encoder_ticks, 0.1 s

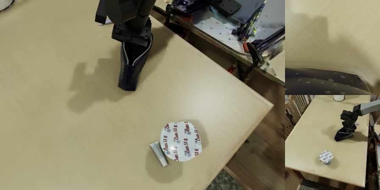R joints 3 116 87 -50 15 49, 401 7 67, 21 -26 -94, -74 -67 2, 44. Camera 656 320 542, -28 -34 -90, -75 66 -2
2081,3370,3042,1482,2223,2606,44

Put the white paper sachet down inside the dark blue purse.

2082,3334,3146,1362,2227,2607,44
